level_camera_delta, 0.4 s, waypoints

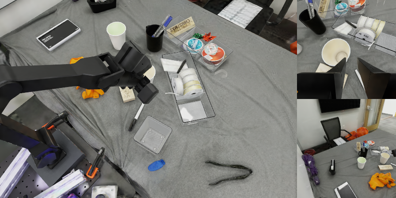R -18 573 376, 44 77 46, 63 10 -77, 23. Camera 725, 0 89 46, 100 0 0

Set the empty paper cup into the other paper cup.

R524541525500500500502
